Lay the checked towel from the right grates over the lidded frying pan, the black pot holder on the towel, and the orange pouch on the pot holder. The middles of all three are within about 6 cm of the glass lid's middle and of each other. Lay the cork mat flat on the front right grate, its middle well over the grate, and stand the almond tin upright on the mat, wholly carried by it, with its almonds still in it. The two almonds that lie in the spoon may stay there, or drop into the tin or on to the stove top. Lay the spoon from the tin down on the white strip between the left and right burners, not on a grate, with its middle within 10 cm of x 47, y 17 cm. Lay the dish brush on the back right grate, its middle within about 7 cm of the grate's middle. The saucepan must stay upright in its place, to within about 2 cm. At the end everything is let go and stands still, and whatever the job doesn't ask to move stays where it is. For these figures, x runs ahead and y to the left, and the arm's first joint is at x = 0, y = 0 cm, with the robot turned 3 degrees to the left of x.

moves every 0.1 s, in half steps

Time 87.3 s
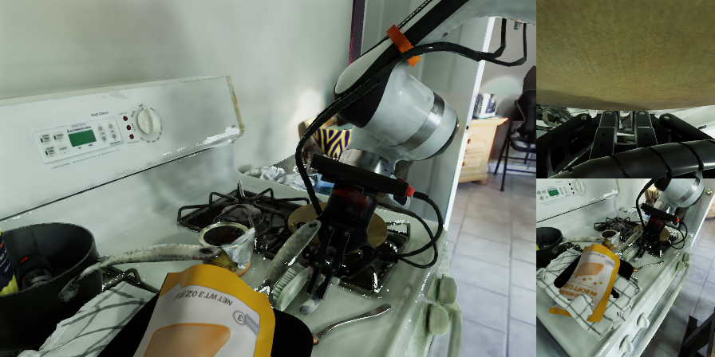C522 R518590361460572443588513454015e617466344

R505456490472498513490
R501446492472498515490
R495436506476500514490
R492428517483500510490
R490422537497500506490
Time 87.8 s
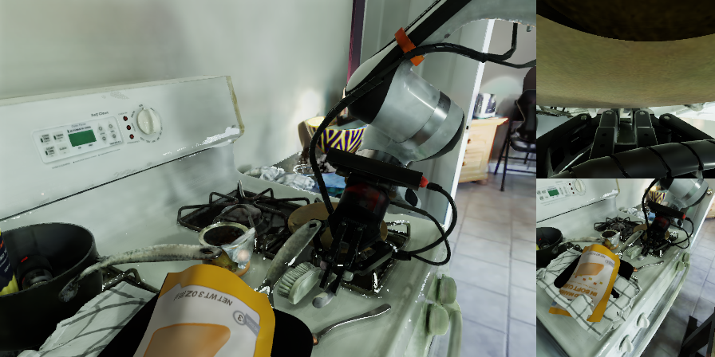C522 R521587360457563435587510452015e618466345

R486416555512498499490
R491414569521498494490
R496414578525498491490
R502426597519500492490
R508438613513500493490
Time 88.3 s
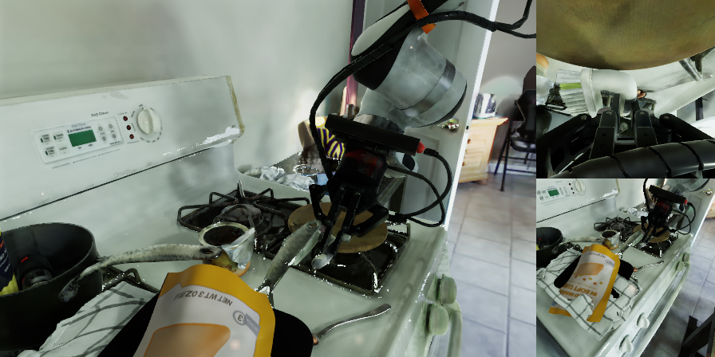C522 R522578373459571443588514454015e622464343

R509446630507500495490
R508448638
R496448630
R487450619
R480456592496496496490
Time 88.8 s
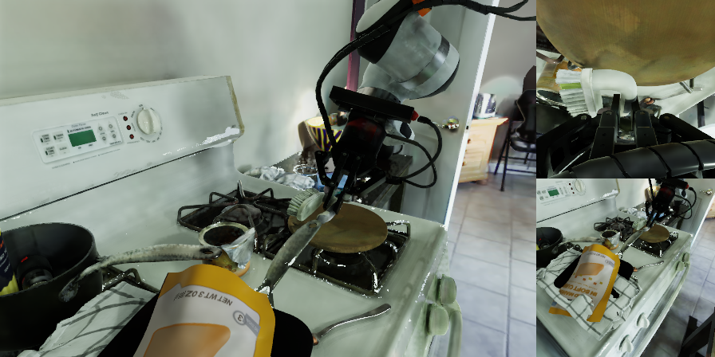C522 R526571394458574447587516454015e622465348

R478462572496496496490
R481470546497496494490
R483476528497496494490
R488478519496498496490
R490480515496498496490
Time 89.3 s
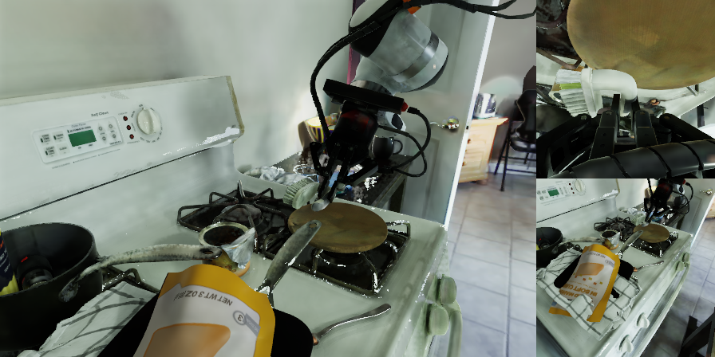C522 R524569400459574446588516454015e620468352

R491480513496498496490
R491478513
R491480513
R491484513
R491490509
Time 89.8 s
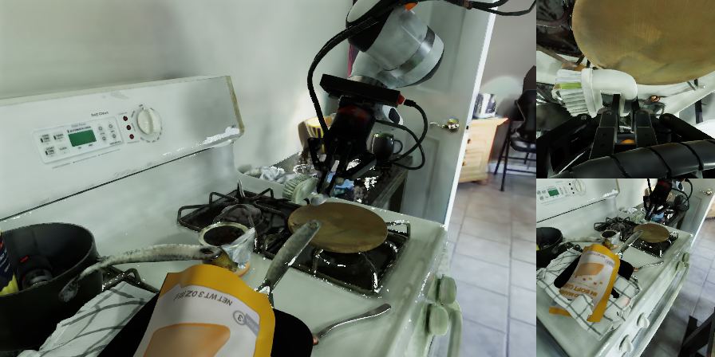C522 R524567402460573445588513455015e620468353

R494496503
hold
hold
hold
hold
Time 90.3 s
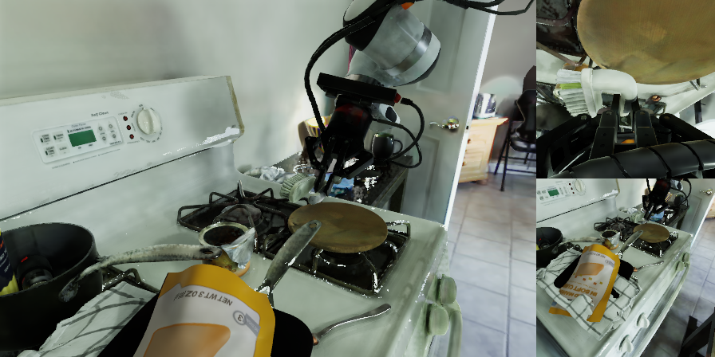C522 R523567402461574445588513455015e618470355

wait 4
R485502512
R469504527
R436512556
R407520581
R385526599
R374532607500498498490
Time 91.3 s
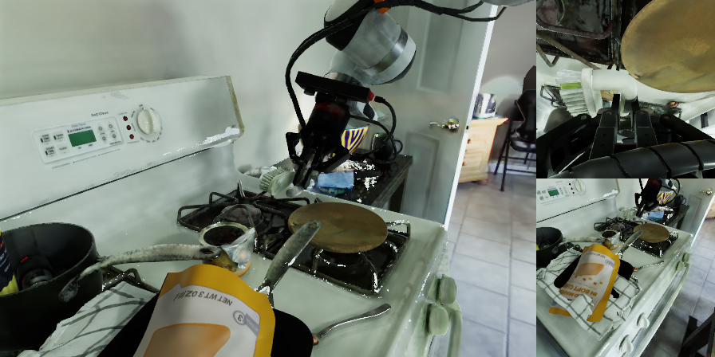C522 R512567412460574446588514454015e612476362

R383532600
R394530591
R416538574
R433546561
R453552545
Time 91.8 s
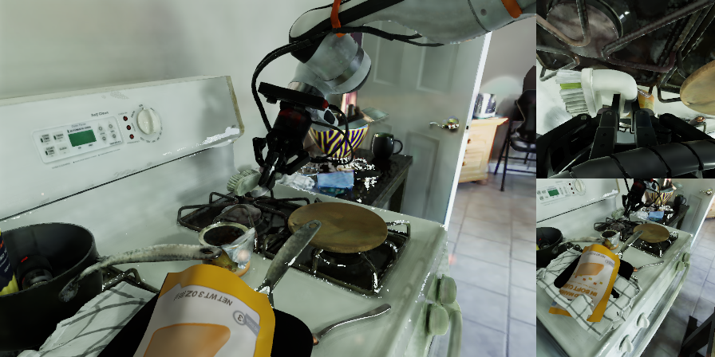C522 R497574424461575446588513455015e601493374

R466554535
R477542524
R484528514
R489512511
R491502509
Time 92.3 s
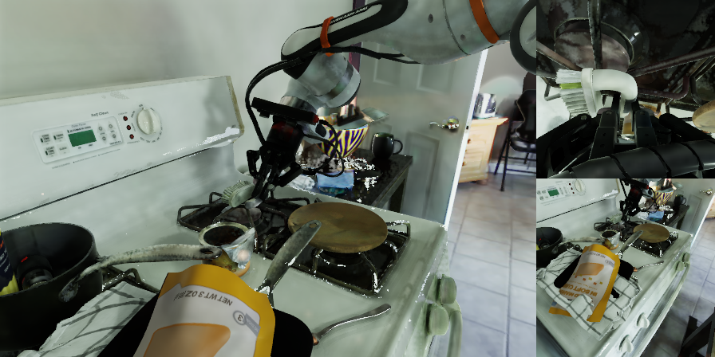C522 R494581427462575446589513455015e598501378

R493502507500500502514
R495504506500500502511
R495502506500500500511
R495502506
R495502506
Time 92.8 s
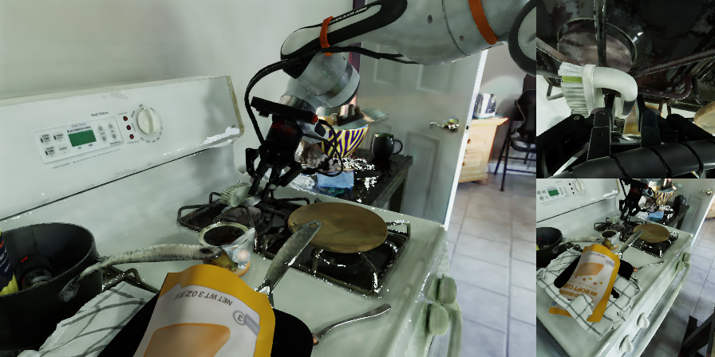C522 R493581428461575446589513456026e598502378

R498504504
R500504502
hold
hold
hold
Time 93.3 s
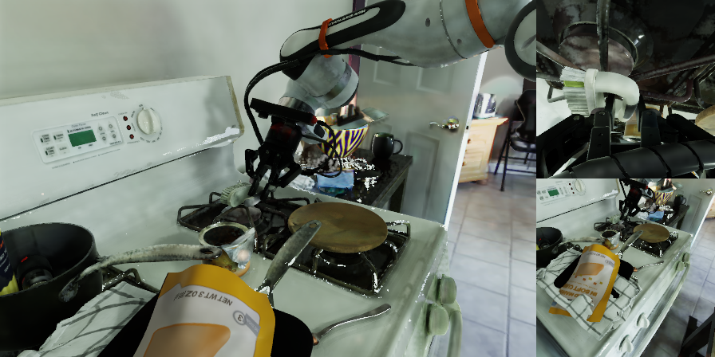C522 R493582428462575446589513455026e597503378

hold
R507480507
R512462515
R520440524
R525424531502498502500
R522432518506488503500
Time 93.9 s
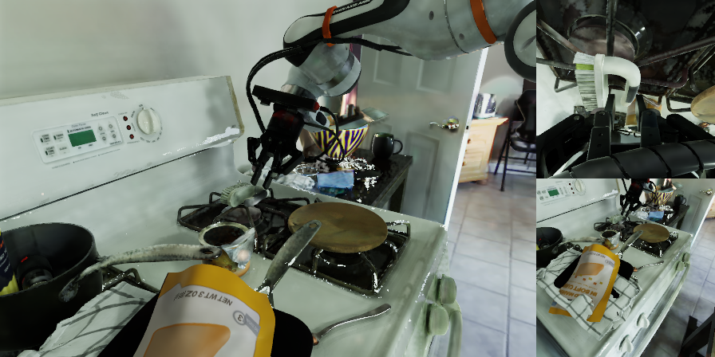C522 R495574431462575446589513456026e598503378

R515444506512478503500
R506460485519462506500
R495470469525448509500
R486476458529436511500
R481478454533430512500
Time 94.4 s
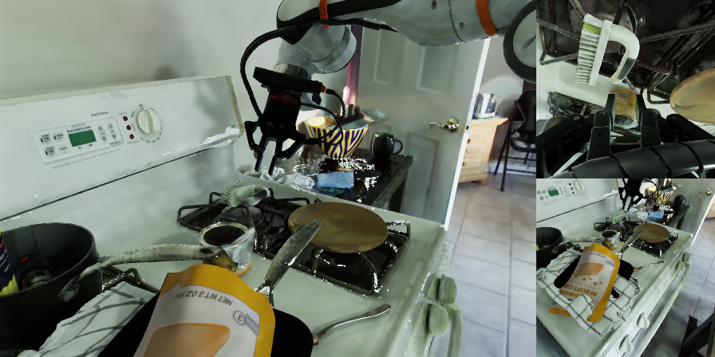C522 R496567427476582448597518483026e595503377

R479480456535426514500
R478480458535424514500
R480480458535424514500
R483480456535422514500
R485480452535422512500
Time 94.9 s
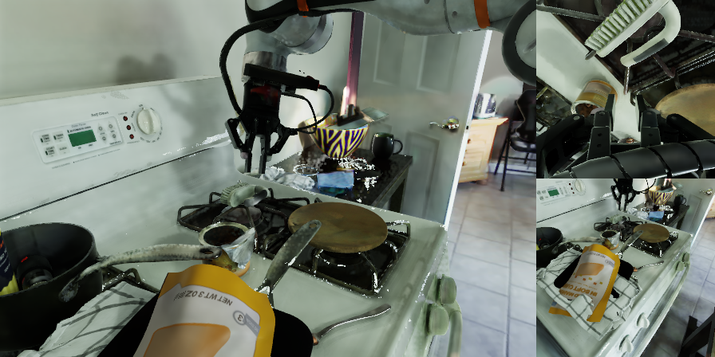C522 R492564419493592461592521533026e589502370

R487480448535422512500
R488482444535422514500
R490486441535420514500
R493490437535420512505
R497494433535420512505
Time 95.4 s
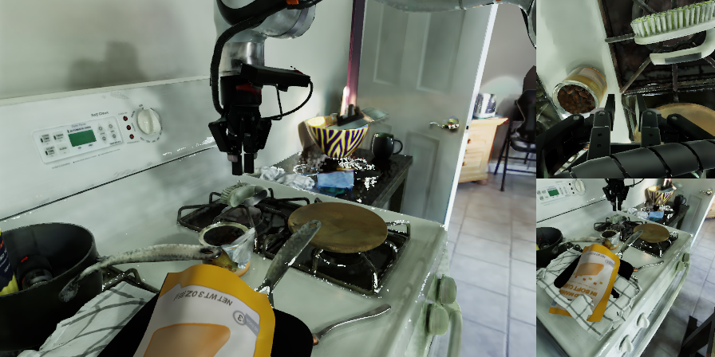C522 R487561410502598482566512575029e588494360

R499502432531426511507
R503508430527432509500
R506534424521446508500
R504556420515458506500
R507560430510470505500
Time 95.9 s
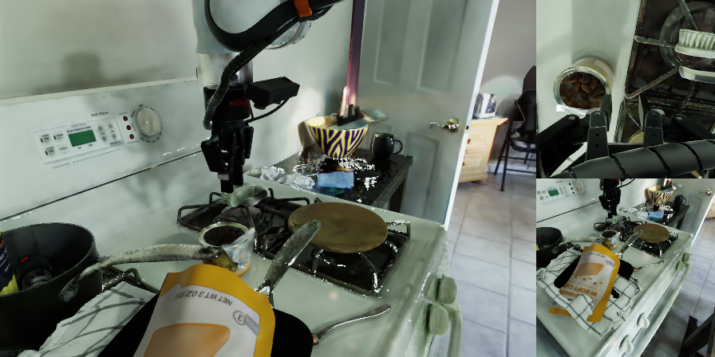C522 R483566399502600498539501592033e590485351

R510554443506480505500
R512532463502486504500
R514512477501488506500
R514498485501490506500
R511494487501490506500
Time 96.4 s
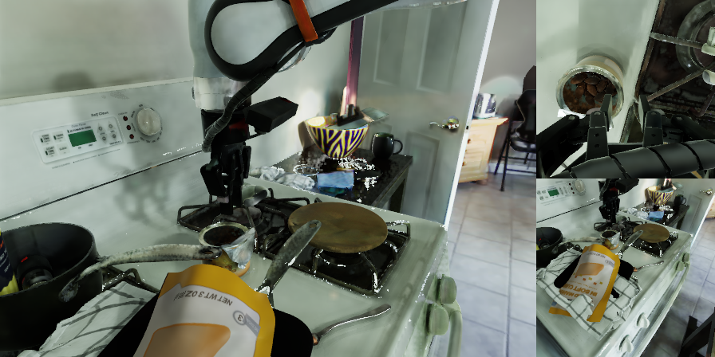C522 R484572395503600499535500594033e591483349

R511494487501490506500
R509496489501490506500
R513500487500492504500
R515508488
R515516490
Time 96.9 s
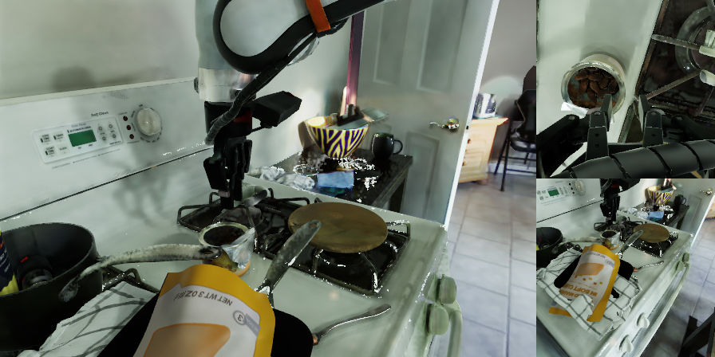C522 R484569394499600501532500595033e593481348

R509518493
R502514496
R498506500
R496500502
R494498503
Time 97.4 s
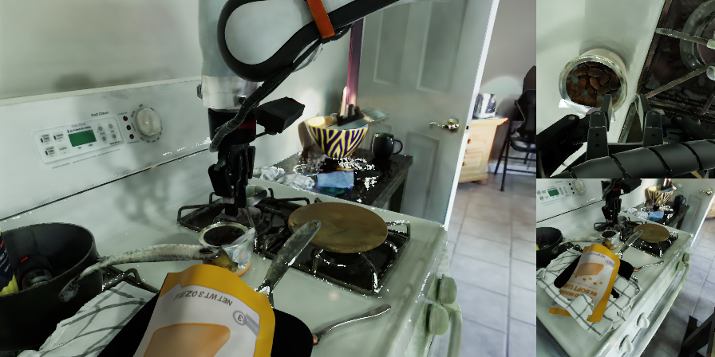C522 R485571393500600500531500595033e594480348

R494498503
R494498503
R494498503
R494498501
R496500502
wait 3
R498518500
